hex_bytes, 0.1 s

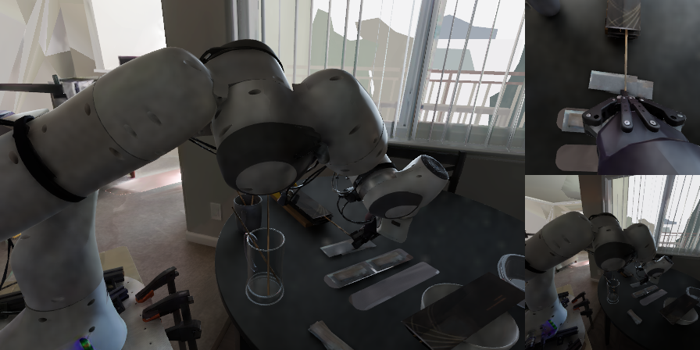R 278 530 732, -25 87 42, 87 1 49, 0. Camera 562, 0 39 92, 100 -1 0

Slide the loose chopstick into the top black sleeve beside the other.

81780380D800800800FFF
